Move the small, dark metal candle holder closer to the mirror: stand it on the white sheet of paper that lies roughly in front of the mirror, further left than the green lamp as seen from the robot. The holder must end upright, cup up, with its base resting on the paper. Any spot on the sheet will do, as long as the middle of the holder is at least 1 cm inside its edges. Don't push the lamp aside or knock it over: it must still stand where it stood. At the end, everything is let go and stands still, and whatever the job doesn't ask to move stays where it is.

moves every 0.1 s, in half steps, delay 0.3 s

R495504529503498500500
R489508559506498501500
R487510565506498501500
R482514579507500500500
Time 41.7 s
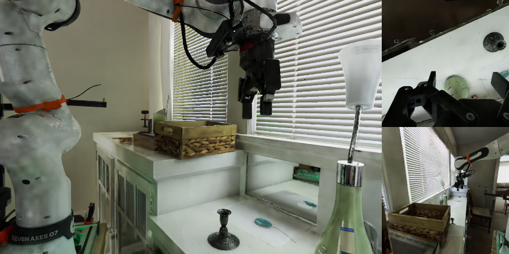C504 R534507373500599489484511598088e415436380

R479520584509500498500
R475522592510500497500
R473530594510500497500
R474534588510500497500
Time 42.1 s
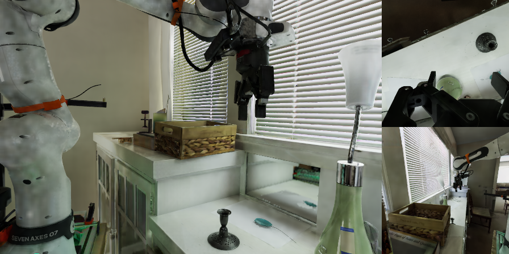C504 R533508382499600490482509598088e415435380

R476536577510500497500
R479532561509500495500
R481528547508502497500
R484524538508502497500
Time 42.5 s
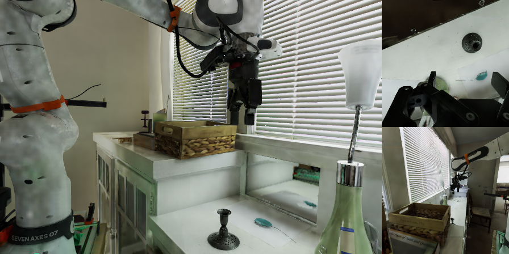C504 R531513395498600494480505598088e414435381

R486520531508502497500
R487518525506502495500
R489514521505502496500
R489512521505502496500
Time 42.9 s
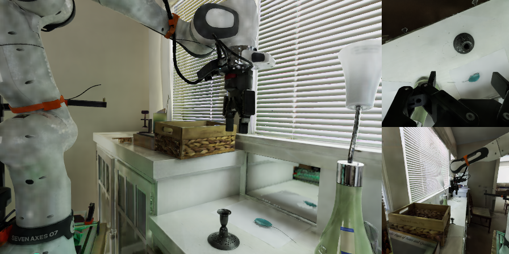C504 R529518402498600497479503598088e414435381

R489510521505502496500
R490512523505504496500
R490510520505504496500
R489506516505504496500
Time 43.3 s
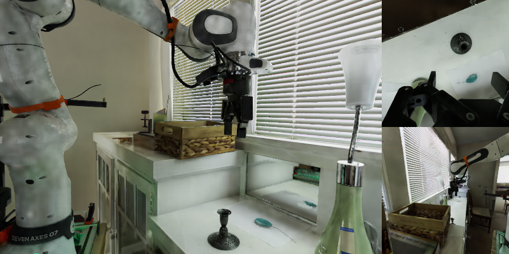C504 R529521404498600498479502598088e414435381

R491500512505502496500
R493498510505502496500
R493496508
R493496508
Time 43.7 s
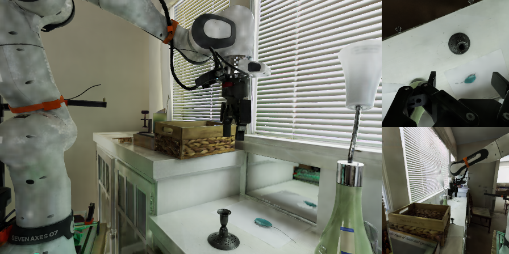C504 R528523406498600498479501598088e414435382

R492496506
R494498505
R495498504
hold
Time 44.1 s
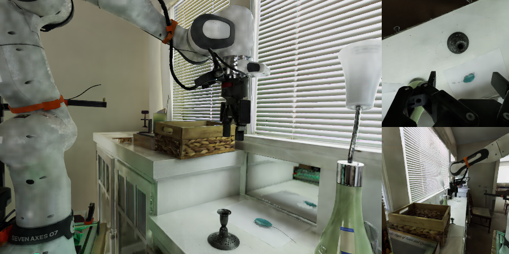C504 R528522407499600500479500598088e413435381

hold
hold
hold
hold
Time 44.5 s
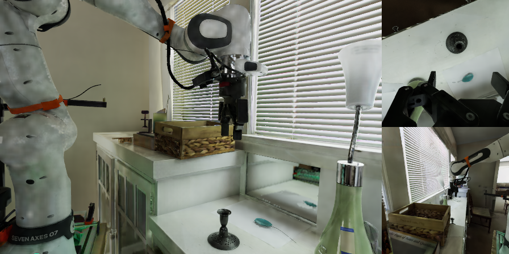C504 R527522407500600501479499598088e411435381

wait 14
R501528504
R499558508
R496560508
R490578510
R487584510
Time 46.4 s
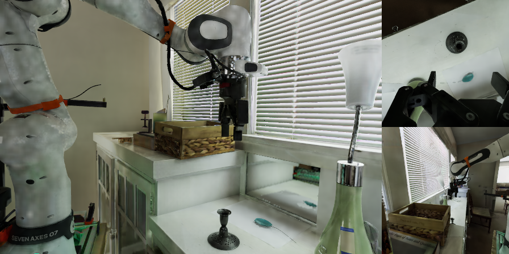C504 R528523408500600501480500598088e412435381

R486594511
R485574507
R485576507
R486578508
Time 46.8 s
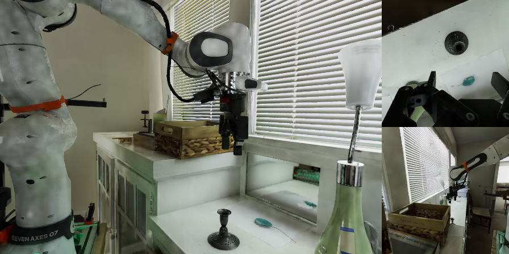C504 R528534409500600500479500598088e416435382

R486590508
R485572507
R486570505
R488562504
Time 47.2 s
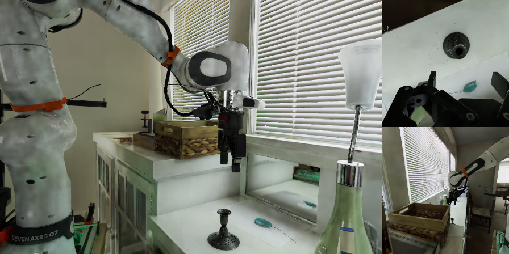C504 R528546411500600500480500598088e419436383

R488560504
R488554504
R488544504
R488536501
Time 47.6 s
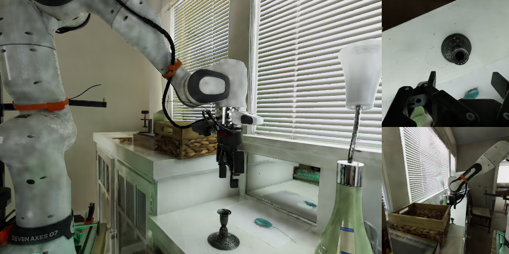C504 R527556412500600500480500598088e424436385

R488530501
R488526501
R488524501
R488522501
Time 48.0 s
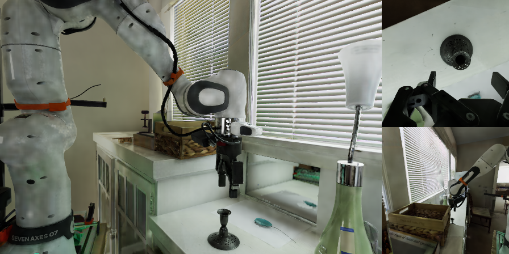C504 R527563412500600500480500598088e428437386

R488522501
R488520501
R487514500
R489508499
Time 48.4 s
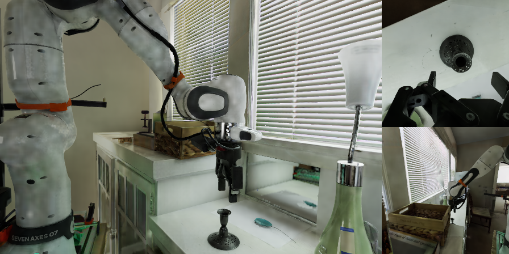C504 R527566412500600500480500598088e429437386

R489504499
R489504499
R489504499
R489502499
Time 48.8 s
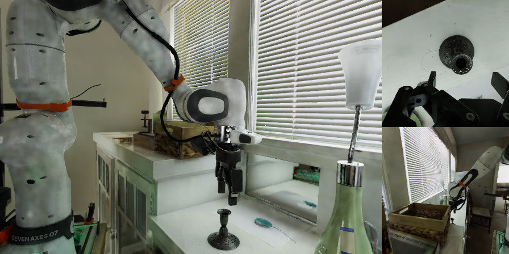C504 R527568412500600500480500598088e430437386

R492500499
R494496499
R497494500
R497494500
R497494500
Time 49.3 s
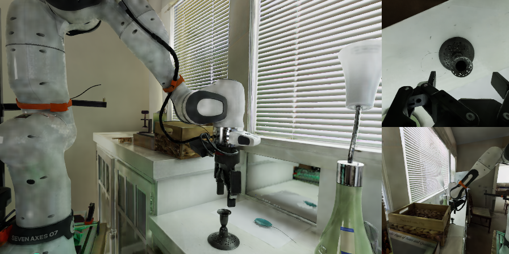C504 R526569412500600500480500598088e430437386

R497496500
hold
hold
hold
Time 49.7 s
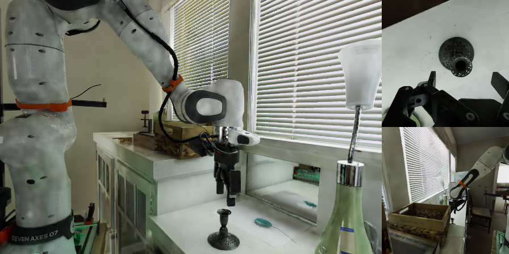C504 R526568412500600500480500598088e430437386

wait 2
R500522500
R503544500
R503560500
R506570501
R508564501
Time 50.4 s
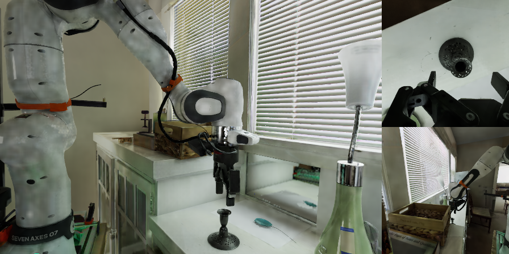C504 R525568412500600500480500598088e430437386

R510554503
R511536501
R511522501
R511514501500502500460
